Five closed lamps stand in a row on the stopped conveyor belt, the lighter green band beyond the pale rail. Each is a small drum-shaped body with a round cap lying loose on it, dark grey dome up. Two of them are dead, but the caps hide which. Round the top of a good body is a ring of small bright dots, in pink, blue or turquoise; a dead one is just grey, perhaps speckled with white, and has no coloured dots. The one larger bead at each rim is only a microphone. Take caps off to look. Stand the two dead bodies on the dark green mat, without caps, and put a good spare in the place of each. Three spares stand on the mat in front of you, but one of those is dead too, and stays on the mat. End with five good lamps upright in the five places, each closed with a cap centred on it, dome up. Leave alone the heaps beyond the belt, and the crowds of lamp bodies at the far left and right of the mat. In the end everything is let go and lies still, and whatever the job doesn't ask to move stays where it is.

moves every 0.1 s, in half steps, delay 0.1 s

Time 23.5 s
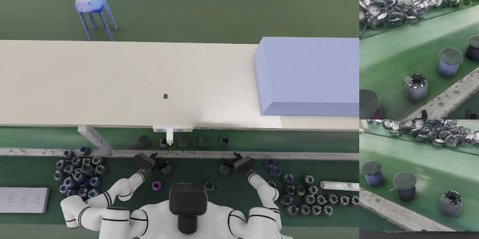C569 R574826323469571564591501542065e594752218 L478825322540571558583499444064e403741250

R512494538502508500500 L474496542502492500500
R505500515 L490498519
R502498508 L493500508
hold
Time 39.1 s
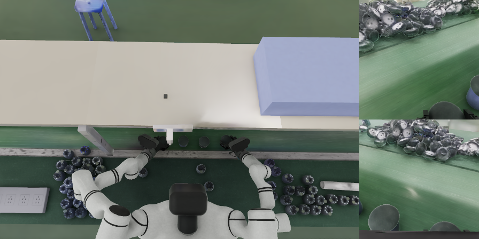C569 R570823345473571565592500538061e594757238 L482824345537571560585500448059e410737273

R496506501 L504506499e506514490
Le502510491
L503502497
hold
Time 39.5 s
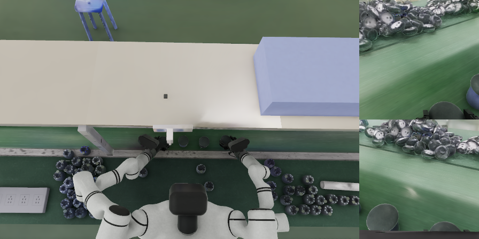C569 R570824346473570566593500538061e593757238 L482825345537571560585500447059e411739272

hold
hold
hold
R500500500500500500514 L500500500500498500514
R500500500500500500506 L500500500500498500507
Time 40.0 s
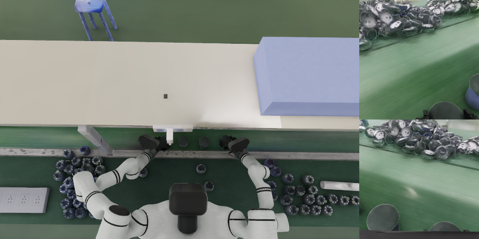C569 R569824346473570566593501538061e593757238 L483825345537571560585500448060e411739272

R500500500500500500505 L500500500502500500505
hold
hold
hold
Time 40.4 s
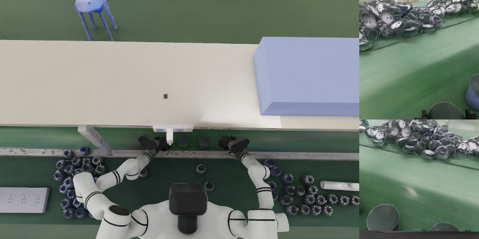C569 R569824346473570566593500538065e593757238 L483825345537570560585500448064e411740271

hold
R500492500 L500490500
R500482500 L500482500
R510472481 L486472485
R520470461 L472468467
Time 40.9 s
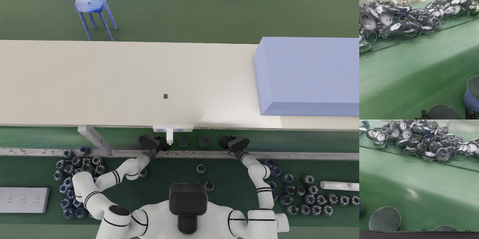C569 R569822345472570566592501538065e594757236 L483822344538570560585499448064e409738270

R539476424 L447474434
R547480396 L431480409
R550490391 L429490407
R544490402 L437490416
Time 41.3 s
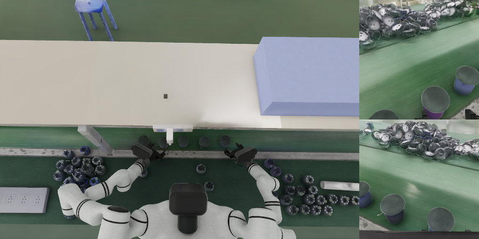C569 R575816330472570566592500538065e597753222 L475816329538570561585499447064e401734258

R532492432 L456492440
R522498452 L466498458
R510496479 L484496481
R504500491 L494500493
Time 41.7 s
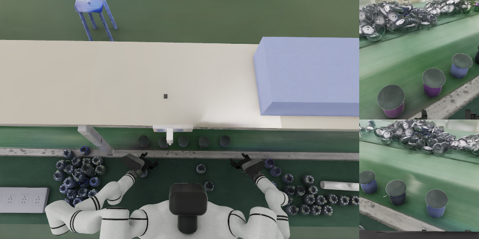C569 R581815317473570566593500538065e598746210 L467815318537570561585500448064e396730244

hold
hold
hold
hold
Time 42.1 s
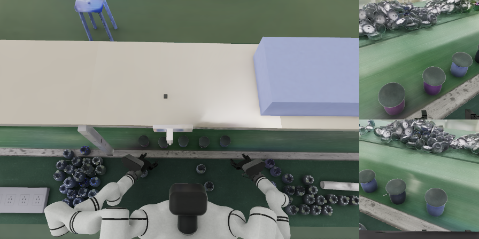C569 R581815317473570566593500538065e598746210 L466815318537570561585500448064e395729243

hold
hold
hold
hold
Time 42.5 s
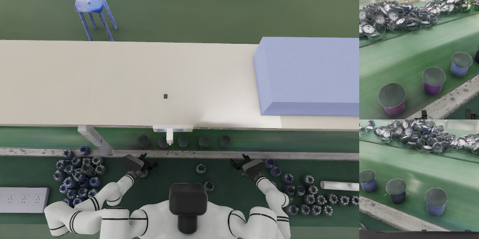C569 R581815317473570566593501538065e598746210 L466815318537570561585500448064e395729243

hold
hold
hold
hold
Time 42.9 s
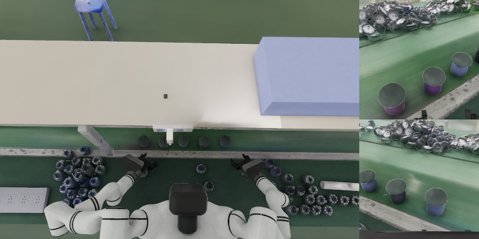C569 R581815317473570566593501538065e598746210 L466815318537570561585500448064e395729243

done
